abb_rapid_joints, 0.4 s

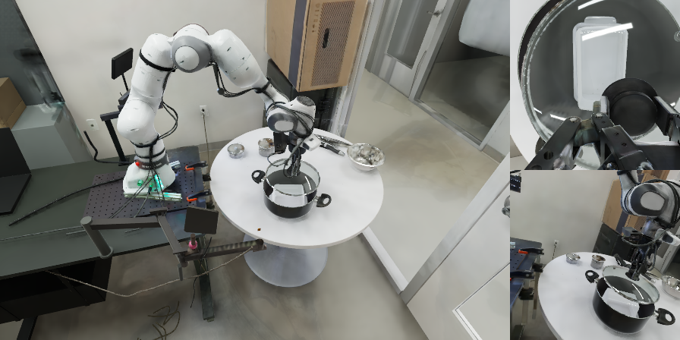R joints -10 30 -2 -114 1 142 3, 588 -119 184, -4 1 -100, 24 97 0, 46. Camera 214 -983 1022, 17 72 -67, 97 -22 0
MoveAbsJ [-9.6,29.5,-1.9,-114.1,0.8,141.9,2.8], vmax, fine, tool0;
g_MoveTo 45.5;

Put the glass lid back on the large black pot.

MoveAbsJ [-11.2,27.6,-2.2,-118.9,1.2,146.8,0.5], vmax, fine, tool0;
g_MoveTo 5.9;
